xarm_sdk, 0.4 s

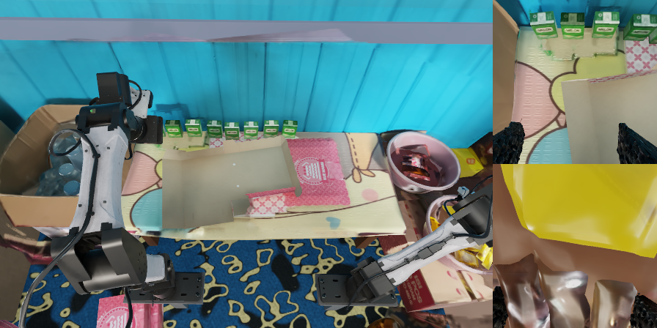R 170 -624 16, -1 1 -100, 10 -99 -1, 79. L 338 306 264, 57 0 -82, 0 -100 0, 64. Camera -147 49 854, 55 -1 -83, 1 -100 1
right.set_servo_cartesian([169.6, -623.6, 16.2, -179.5, 0.3, 5.8])
right.set_gripper_position(715)
left.set_servo_cartesian([337.8, 305.8, 264.1, -179.7, -35.0, -0.1])
left.set_gripper_position(582)

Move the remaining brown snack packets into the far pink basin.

right.set_servo_cartesian([170.5, -623.5, 18.1, -179.5, 0.3, 5.8])
right.set_gripper_position(696)
left.set_servo_cartesian([337.8, 305.6, 264.2, -179.7, -35.0, -0.1])
left.set_gripper_position(577)
